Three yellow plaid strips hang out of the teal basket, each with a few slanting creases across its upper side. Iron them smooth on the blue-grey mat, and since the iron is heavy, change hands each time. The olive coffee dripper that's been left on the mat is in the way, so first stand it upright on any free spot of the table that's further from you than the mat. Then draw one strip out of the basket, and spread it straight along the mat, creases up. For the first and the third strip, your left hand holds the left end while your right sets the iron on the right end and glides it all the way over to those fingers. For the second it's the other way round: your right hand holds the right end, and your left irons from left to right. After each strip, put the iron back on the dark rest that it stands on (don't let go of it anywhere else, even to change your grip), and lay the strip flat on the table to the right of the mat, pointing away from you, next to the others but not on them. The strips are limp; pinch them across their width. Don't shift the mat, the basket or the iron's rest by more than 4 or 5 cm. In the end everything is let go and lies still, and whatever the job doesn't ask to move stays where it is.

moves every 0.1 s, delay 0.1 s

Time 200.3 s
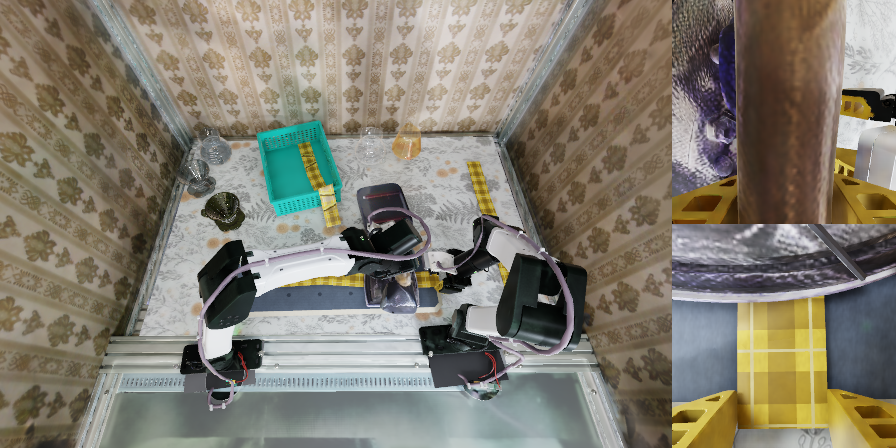C560 R567706325453588499499500600044 L542683328549584524585448508036

R497498500 L516501508507496498490
R497498500 L516501508507496498490
R497498500 L516501508507496498490
R497498500 L516501508507496498490
R497498500 L516501508507496498490
R497498500 L516501508507496498490
R497498500 L517498508508496497490
R497498500 L517495508508496497490
R497498500 L518488508509496495490
R497498500 L519481508510496494490
R497498500 L519480508510496493490
R497498500 L520479508510496493490
R497498500 L520480508510496493490
R497498500 L519482508510496493490
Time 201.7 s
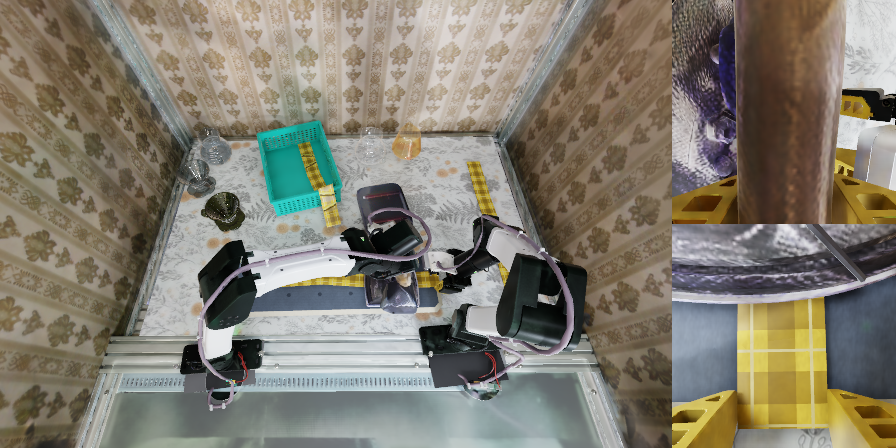C560 R567706325453588499499500600044 L542683328549584525585448508036

R497498500 L519485509510496493490
R497498500 L519488509509496494490
R497498500 L519491509509496494490
R497498500 L519493509509496494490
R497498500 L519496509509496494490
R497498500 L519499509509496494490
R497498500 L519499509509496495490
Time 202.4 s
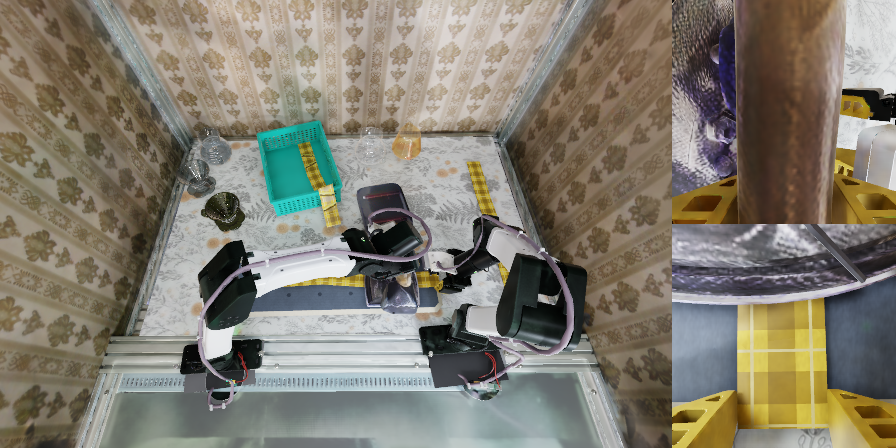C560 R567706325453588499499500600044 L542683328549583525585447508036

R498498500 L518498509509496495490
R498498500 L517498509509496495490
R497498500 L517498509509496496490
R497498500 L517498509509496496490
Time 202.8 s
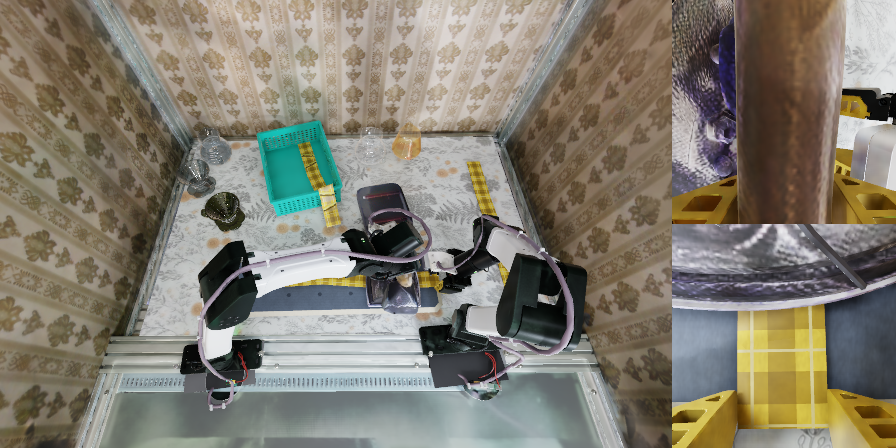C560 R567706325453588499499500600044 L543683328550583525584447507036

R498498500 L516498509509496496490
R498498500 L516498509509496496490
R497498500 L516498509509496496490
R497498500 L511492509509496496490
R498498500 L506486508508496497490
R498498500 L493471508508496498490
R497498500 L480456507507496500490
R498498500 L475451507507496501490
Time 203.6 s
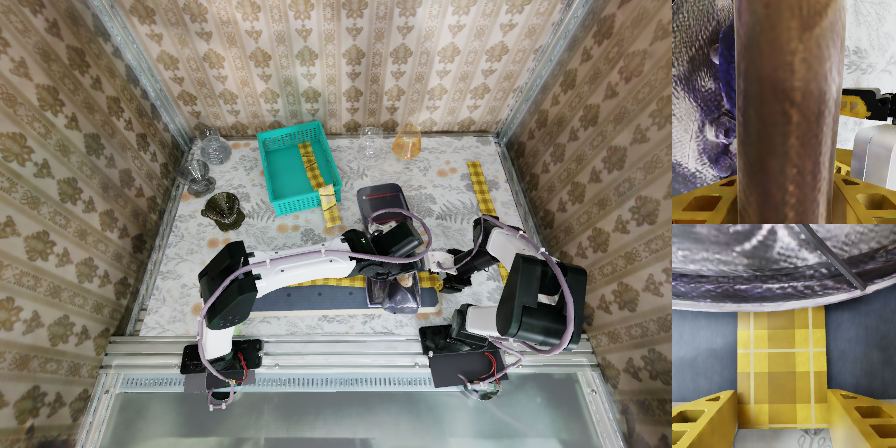C560 R566706325451587499499500600044 L542683328550583525584447508036

L472447507507496501490
R506503500499500496490 L479451509508496500490
R509505499499499493490 L488452511510496496490
R510506499499499492490 L497450514511496493490
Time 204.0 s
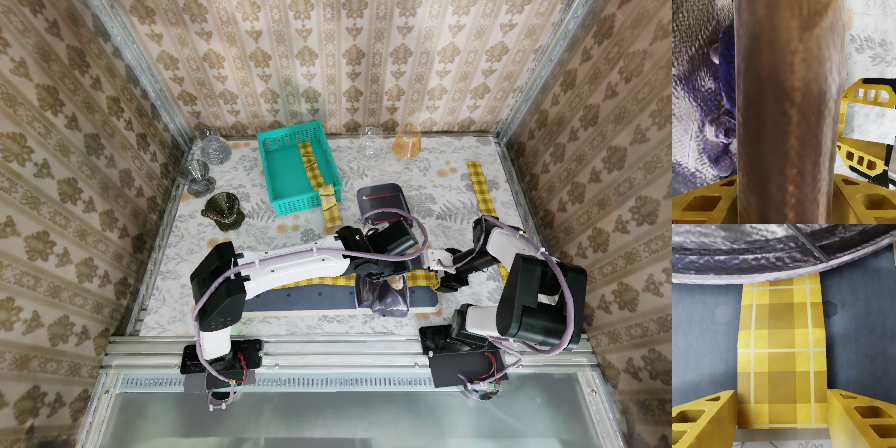C560 R563704325445584500501500600044 L536682325543588522589455509036

R511506499499499492490 L499450515511496492490
R510506499499499492490 L499450515511496492490
R510506499499499493490 L499450515511496492490
R510506500499499493490 L500451514511496491490
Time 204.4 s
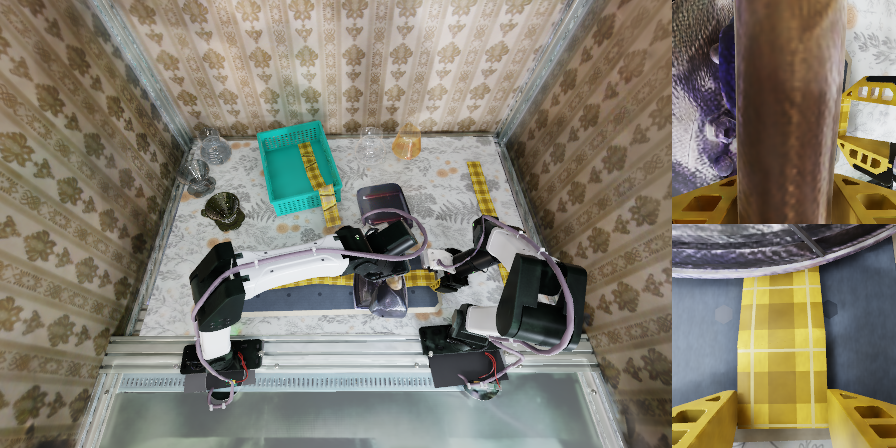C560 R564704325446584500501500600044 L535682325542588522589456508036

R510505500500498493490 L503451515511496490490
R508504500500499495490 L509453518512496488490
R505503500500499497490 L514457519512496487490
R503502500 L516467517510497488490
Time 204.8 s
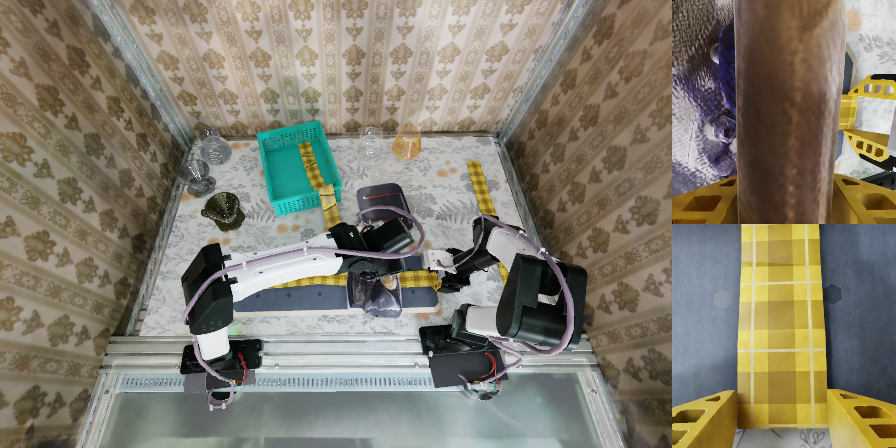C560 R566705325450587499500501600044 L532675325542587525589455508036

L514481513507498491490
L512493508504499494490
L511500505502500496490
L509502503501500497490
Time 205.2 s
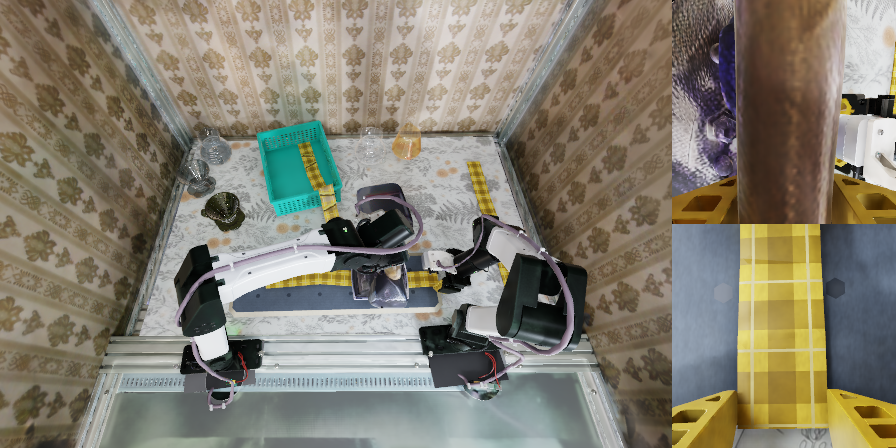C560 R566705325451587499499501600044 L533670328546584531586450507036

L509502502501500497490
L508503502
L506504501
L504506500
